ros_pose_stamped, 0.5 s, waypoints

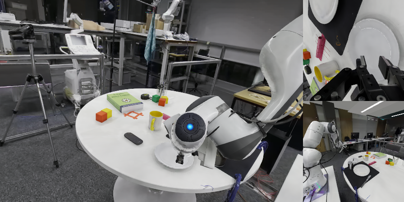R 488 330 123, 39 -60 -70, -36 60 -71, 28. Camera 172 851 560, 66 -65 -38, -66 -74 11
pose: {position: {x: 0.4884, y: 0.3297, z: 0.1227}, orientation: {x: -0.252, y: 0.887, z: -0.370, w: 0.115}}
gripper: {position: 0.0281}

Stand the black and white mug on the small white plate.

pose: {position: {x: 0.4210, y: 0.1981, z: 0.1588}, orientation: {x: -0.199, y: 0.975, z: -0.099, w: 0.031}}
gripper: {position: 0.0282}
